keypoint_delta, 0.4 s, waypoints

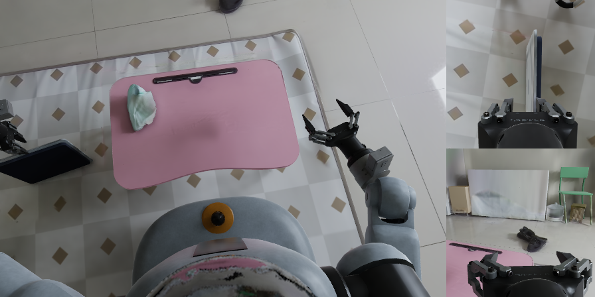R 260 820 383, -41 25 88, 90 -3 43, 102. L -636 1013 332, 0 100 -1, 36 -1 -93, 40. Camera 1015, 0 95 31, 100 0 0

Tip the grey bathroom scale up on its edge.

L503514496502499494500500503
